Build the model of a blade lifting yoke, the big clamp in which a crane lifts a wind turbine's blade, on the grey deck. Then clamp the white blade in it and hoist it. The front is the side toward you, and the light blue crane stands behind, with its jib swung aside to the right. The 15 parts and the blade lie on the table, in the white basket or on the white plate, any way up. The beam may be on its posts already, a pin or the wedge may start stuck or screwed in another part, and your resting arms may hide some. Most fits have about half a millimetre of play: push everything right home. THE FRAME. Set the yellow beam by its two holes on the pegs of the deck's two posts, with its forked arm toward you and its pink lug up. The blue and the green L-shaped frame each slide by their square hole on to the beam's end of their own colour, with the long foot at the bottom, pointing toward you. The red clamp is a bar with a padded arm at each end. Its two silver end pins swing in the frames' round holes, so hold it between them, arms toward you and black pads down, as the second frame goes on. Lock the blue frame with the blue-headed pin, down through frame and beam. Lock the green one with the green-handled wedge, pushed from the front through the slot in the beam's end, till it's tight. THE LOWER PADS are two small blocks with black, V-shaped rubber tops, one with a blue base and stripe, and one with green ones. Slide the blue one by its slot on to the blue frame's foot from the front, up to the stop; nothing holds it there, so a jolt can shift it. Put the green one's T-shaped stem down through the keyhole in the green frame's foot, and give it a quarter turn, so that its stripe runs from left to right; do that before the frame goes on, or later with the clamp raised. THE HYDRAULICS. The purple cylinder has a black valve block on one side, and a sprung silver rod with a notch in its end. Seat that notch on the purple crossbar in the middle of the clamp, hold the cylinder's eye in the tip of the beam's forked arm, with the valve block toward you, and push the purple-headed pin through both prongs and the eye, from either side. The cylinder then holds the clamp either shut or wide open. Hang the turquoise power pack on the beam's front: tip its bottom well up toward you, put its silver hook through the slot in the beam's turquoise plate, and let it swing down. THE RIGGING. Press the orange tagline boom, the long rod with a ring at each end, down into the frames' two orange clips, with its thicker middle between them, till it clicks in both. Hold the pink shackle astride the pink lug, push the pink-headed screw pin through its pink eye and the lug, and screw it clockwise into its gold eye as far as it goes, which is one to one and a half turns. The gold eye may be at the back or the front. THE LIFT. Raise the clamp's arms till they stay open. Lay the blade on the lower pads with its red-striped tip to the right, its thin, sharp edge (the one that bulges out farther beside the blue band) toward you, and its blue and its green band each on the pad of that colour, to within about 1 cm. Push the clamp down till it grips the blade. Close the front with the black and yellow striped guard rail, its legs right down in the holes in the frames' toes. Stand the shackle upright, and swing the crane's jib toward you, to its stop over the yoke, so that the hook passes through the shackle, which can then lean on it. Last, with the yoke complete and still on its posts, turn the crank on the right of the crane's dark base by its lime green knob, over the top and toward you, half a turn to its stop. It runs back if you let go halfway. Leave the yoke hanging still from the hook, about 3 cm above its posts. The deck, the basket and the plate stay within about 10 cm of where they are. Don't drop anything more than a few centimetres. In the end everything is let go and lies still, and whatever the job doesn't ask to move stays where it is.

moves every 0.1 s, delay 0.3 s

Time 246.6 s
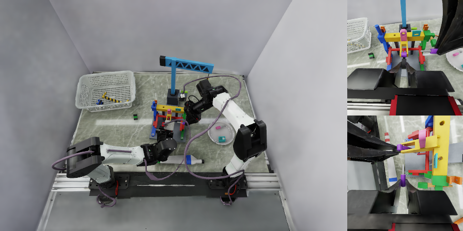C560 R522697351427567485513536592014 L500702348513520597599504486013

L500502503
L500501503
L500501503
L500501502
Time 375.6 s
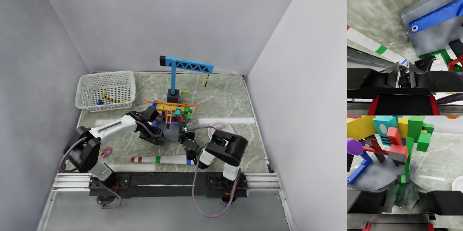C560 R522725357478517596597501523036 L492720333530595501544485588032

R493499498500481499490
R494499498500482498490
R494499498500482498490
R495500498500483498490
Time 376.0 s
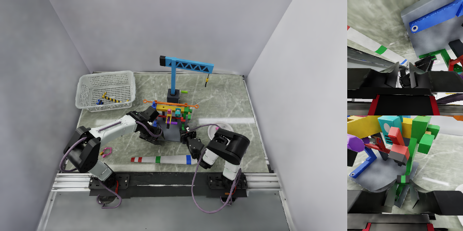C560 R522725357467517593594501534036 L492720333530595501544485588032

R496500498500483498490
R496500498500484499490
R497500498500484498490
R497500498500487499490
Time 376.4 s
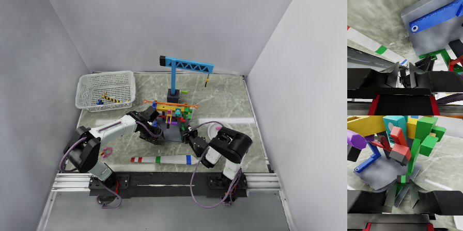C560 R521725357455517588589501545036 L492720333530595501544485588032

R498500499500489498490
R498500499500493499490
R498500499500495499490
R498500499500496499490
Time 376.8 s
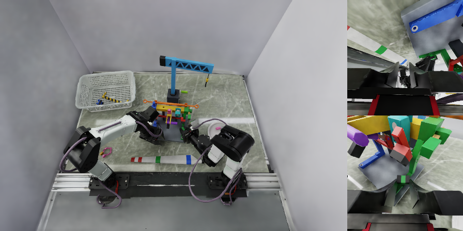C560 R521725357446517582584501555036 L492720333530595501544485588032

R499500499500497499490
R497499497500493499490 L493499497500505501500
R496498495501490500490 L485499495499510502500
R496499494501487500490 L473495493499518504500
R495499493501485500490 L463491492499524505500
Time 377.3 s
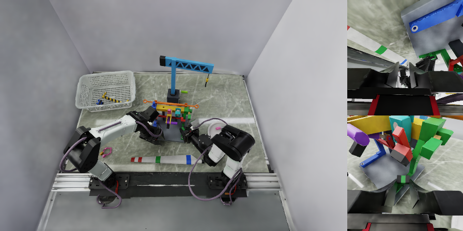C560 R521725357444517581582501557036 L492720333530595501544485588032

R495499493501483499490 L457486494500528504500
R495500493501483499490 L456480497501531503500
R496500493501483499490 L456476501502532502505
R496500493501483499490 L455475502502533502505
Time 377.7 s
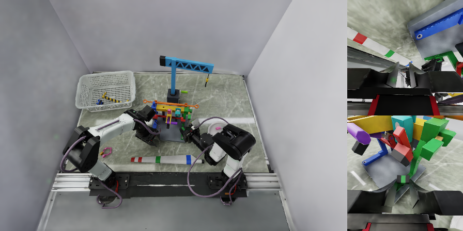C560 R521725357438517577578501562036 L483721332524597496556490582032

R495501493501486499490 L467480500502526501500
R495501493501486499490 L465482501501526503500
R495501493500486499490 L462484502501527504500
R495501493500487499490 L468485505501522503500
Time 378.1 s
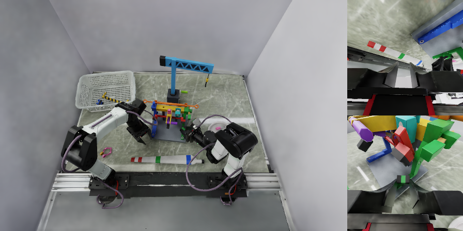C560 R522725356430517570571501571036 L471717334520598492574490566036

R495501493500486499490 L464484509502523503500
R496501493500485499490 L461484509501525503500
R496501493500486499490 L467485509501521503500
R496502492500486499490 L463485511501522503506
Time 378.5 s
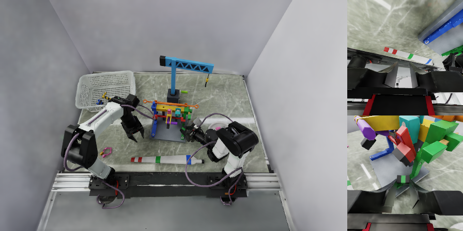C560 R522725356425516564565501576036 L461714335515598489586493550036

R496502493500486499490 L461484511501524504506
R496502493500487500490 L466485510501522503505
R496502493499486500490 L463485514501523504500
R496502492499485499490 L461485514501525504500
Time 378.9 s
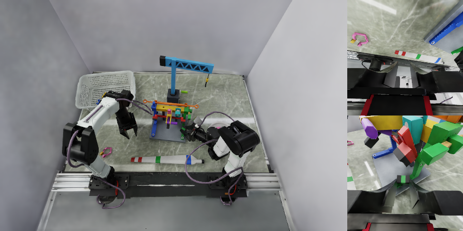C560 R522725356420516558559500581036 L452711338510599487594495534039

R497502492499487499490 L466486514500521503500
R497502492499486499490 L463486516501522504500
R497501492500486499490 L461485517500524504500
R497501493500486500490 L467486516501521503500
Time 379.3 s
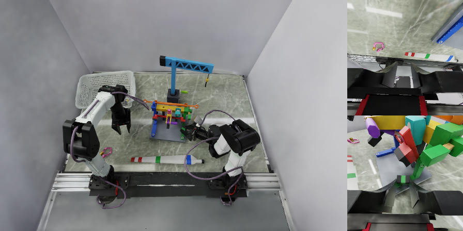C560 R522725356416516551552500585036 L442708343504599486599498516042

R497501492499486500490 L464486520501522504506
R498502492499485499490 L463487521500523504506
R498502492499487499490 L468487519500521504500
R498501492499486500490 L465488522501522504500
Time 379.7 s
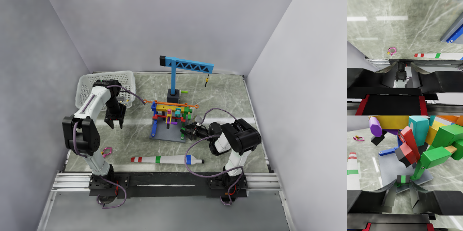C560 R521725356412516544545500589036 L432706348499599487600501499043

R498501492499486500490 L464488522501523504500
R498501492499487500490 L469488520501520504500
R499501493499487500490 L467489525501521504500
R499502493499487500490 L466489527500523505500
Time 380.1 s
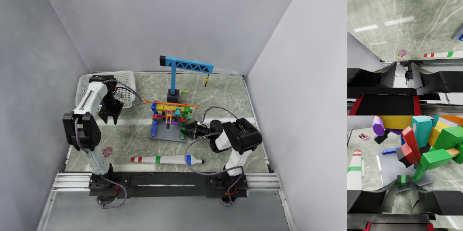C560 R521725356408516537537500593036 L423704355493599488598505481048

R499501494499488500490 L471490524500520504500
R499501494500488500490 L469491526501521505506
R499500495500488500490 L468491527500523505506
R500500495500490500490 L473491524501520504505
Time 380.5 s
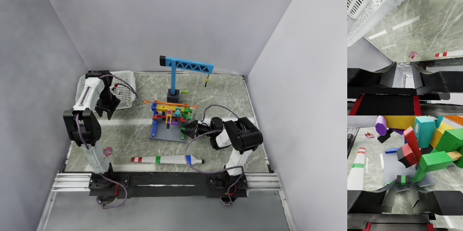C560 R521725356406516529529500596036 L415703363488599491593508464048

R500500495500490500490 L472492529501521504500
R500500495500490500490 L471493531501523505500
R500500495500491500490 L476492528502519504500
R500500496500491501490 L475494530502521505500
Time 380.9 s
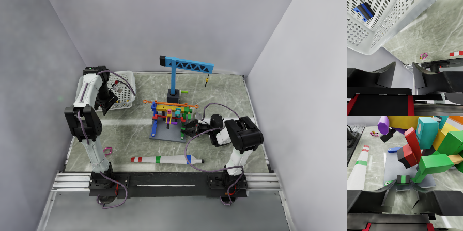C560 R521725356404516522522500598036 L408702370483598494585511448054

R500499497500490501490 L474495533502523506500
R500499497500490501490 L472495542503527506500
R500499497500490500490 L472498547504528507500
R501499498501492500490 L474500549505529507500
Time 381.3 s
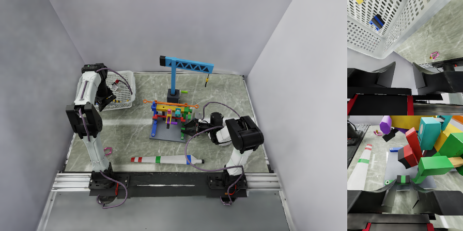C560 R521725356403516516516500599036 L402702378479598497574513434054

R501498498501494501490 L477500549505529508500
R501498498501496501490 L481500549506529508500
R501498499501497501490 L484500549506529508500
R501498499 L489502544506528507500
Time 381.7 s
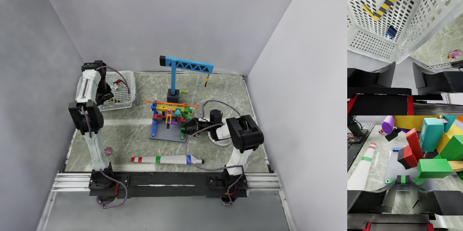C560 R521725356402517509509500600036 L396705389475597502554516418054

R501498499 L493503541505527507500
R501498499 L494509531502520506500
R501498499 L495518520497514505500
R501498499 L495526511494508504500
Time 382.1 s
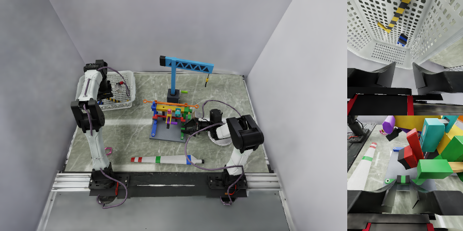C560 R521725356402517507507499600036 L393708399473596511531519407054

R501498499 L495527507493505503500
R501498499 L495520506495503503500
R501498499 L495513507496503503500
R501498499 L495507507498502502500
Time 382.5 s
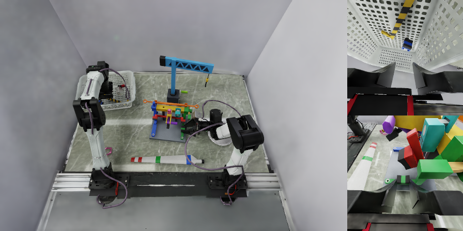C560 R521725356402517507507499600036 L392714404471595510519516403054

R501498499 L495502508499502502500
R501498499 L496500505499502502500
R501498499 L496499504498502502500
R501498499 L497498503499502502500
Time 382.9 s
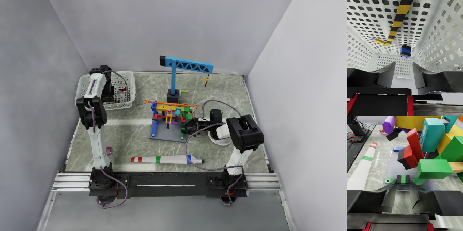C560 R521725356402517507507499600036 L392722404470595504518510402054

R501498499 L497499504499502502500
R501498499 L497500503499502502500
R501498499 L497499503
R501498499 L497498504
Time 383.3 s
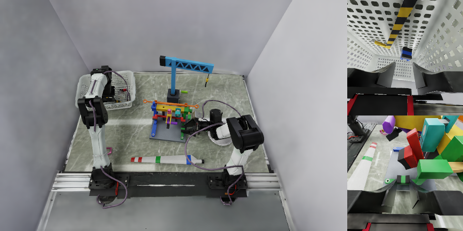C560 R521725356402517507507499600036 L391724405470595503518509402054

R501498499 L497495504
R501498499 L497492504
R501498499 L497492504
R501498499 L497492504
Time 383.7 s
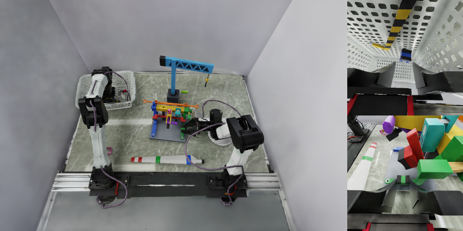C560 R521725356402517507507499600036 L391726405469595501518507402054

R501498499 L498493504
R501498499 L499496502
R501498499
R501498499
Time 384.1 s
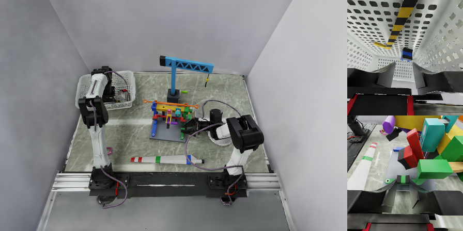C560 R521725356402517507507499600036 L391725406469595503517508402054

R501498499 L500502499
R501498499
R501498499
R501498499
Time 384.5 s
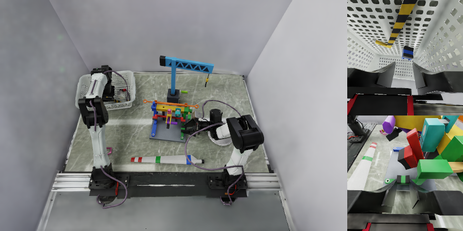C560 R521725356402517507507499600036 L390724406468595503516508402054

R500499499 L499503498499499500500
R500499500500499500490 L497505497
R499499499 L497508495498499500500
R499500499 L497510495497499500500
R499500499500500500514 L497513494496499500500
R500500500500500500513 L497516494496499500500
R500499499500500500513 L497516494497499500500
R500498499 L496515495497499500500
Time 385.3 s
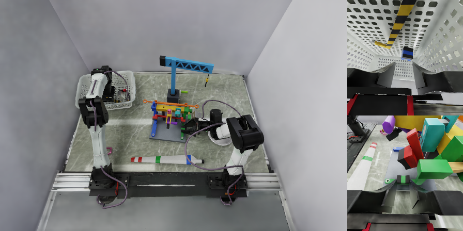C560 R521725356402517507507500600036 L390725406468595502516507402054

R500498499 L495515496
R500498499 L494514499
R503498498500499500500 L494515499499499501500
R506498497 L494516499
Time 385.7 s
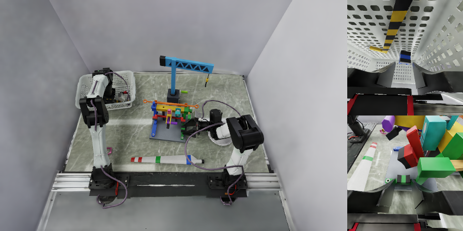C560 R521725356402517507507501600047 L390728404468595498516503401054

R511496496 L494513499
R515494495 L495510499
R514494495 L495506499
R514493496 L495505499
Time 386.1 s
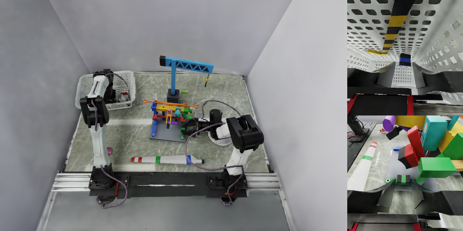C560 R521725356402517507507500600048 L390731404468595497516502401054

R511489497503498502500 L495505499
R510484499506497503500 L495505499
R508479500508497504500 L496505499
R507478501509496505500 L497504499
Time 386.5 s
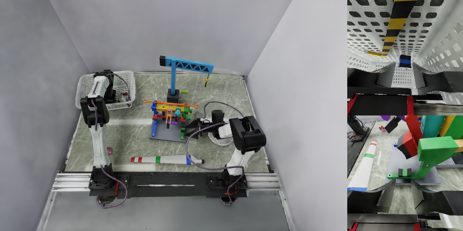C560 R525728354403521508510507599048 L390732404468595497516502401054

R506477501509496506500 L499502500
R505477502509495506500
R504476503510495506500
R501475503510495506500
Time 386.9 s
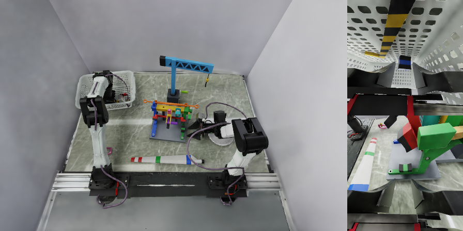C560 R529729353403523509512509599048 L389733404467594497517503401054

R500474506511495506500
R498474507511495506500
R498474508511496507500
R498474509511496507500
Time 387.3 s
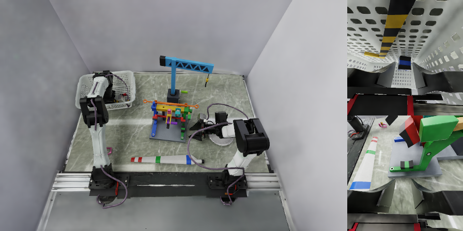C560 R530729352403524509511510599048 L389733404467594497517502401054

R498474509512496507500
R498476508510496506500
R498481506508497505500
R498490503505497503500
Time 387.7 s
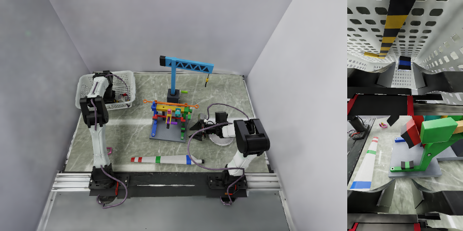C560 R530728352403523509511508599048 L389733404467594497517502401054

R499498500
hold
R500503500
R501504499
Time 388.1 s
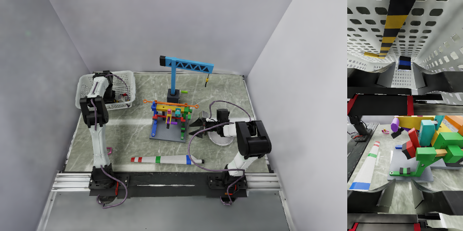C560 R530722354402517507507500600048 L389733404467594497517502401054

R501504499
R501504499
R501504499
R500503500
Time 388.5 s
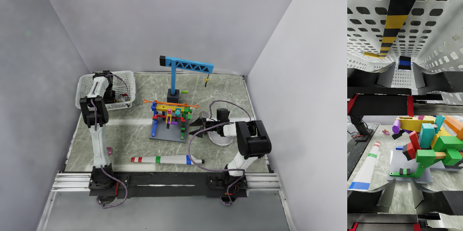C560 R530722354402516507506499600048 L389733404467594497517502401054

R500503500
R500503500
R500503500
R500502500
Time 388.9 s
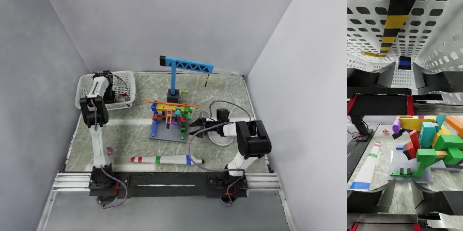C560 R530722354402517506506500600048 L389733404467594497517502401054

hold
hold
hold
L500500501
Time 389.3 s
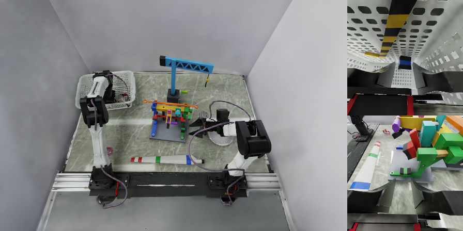C560 R530722354402517506506500600048 L389733404467594497517503401054

L500500503
L499500505500502500500
L499501506
L500501505499505500495
L501501506499506500495
L502501505498508500493
L502501506499508500500
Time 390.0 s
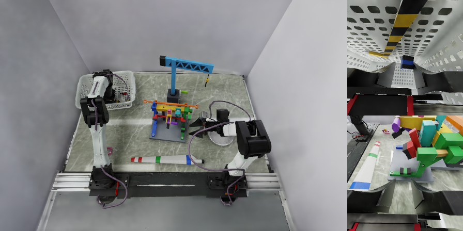C560 R530722354402517507507500600048 L388733406467594499516504401054

L501501506499506500460
L500501505500503500460
L500501504501502500466
L500501501500501500466
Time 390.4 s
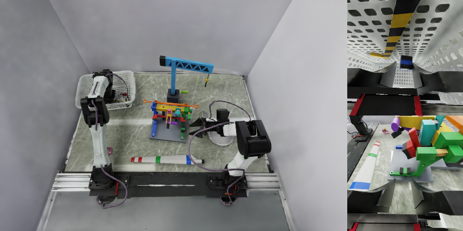C560 R530722354402517507507501600048 L388733407467594498510502400041

L501502500500501500466
hold
hold
hold
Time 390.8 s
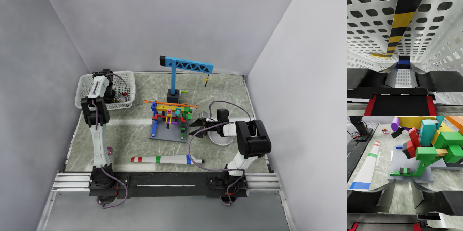C560 R530722354402517507507501600048 L388733408467594499508502400035

hold
hold
hold
L502501499
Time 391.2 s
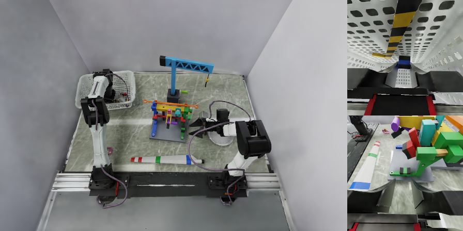C560 R530722354402517507507501600048 L388733408466594500507502400035

L502501500
L502501500
L501500501501500499514
L500499503501501501506
L501499504500506501510
L502497505500511501500
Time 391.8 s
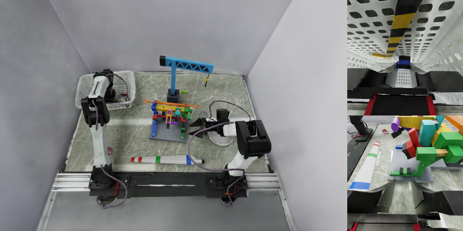C560 R530722354402517507507500600048 L388733408465594499507502400035

L501496503500513501500
L500489503501513502500
L501486505502510501496
L501486506502506500500
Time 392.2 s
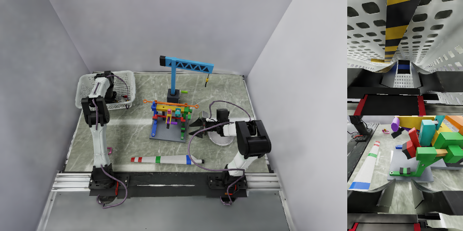C560 R530722354402517507507500600048 L388736408465594499502499400044

L500486505502503500500
L500486503
L500486503
L500486503
